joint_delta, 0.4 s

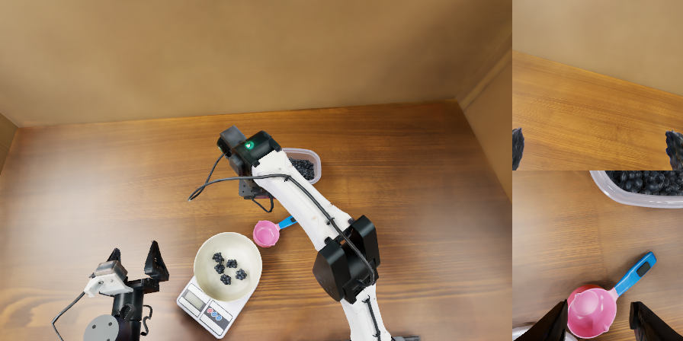R joints 33 127 121 -83 13 38, 387 -43 150, 14 -17 -98, -11 -98 16, 36. L joints 4 2 2 -5 2 -14, 246 258 195, 100 3 -8, 5 -97 25, 88. Camera 71 -4 865, 47 -2 -88, -7 -100 -1

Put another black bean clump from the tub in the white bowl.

R443546554539545423501
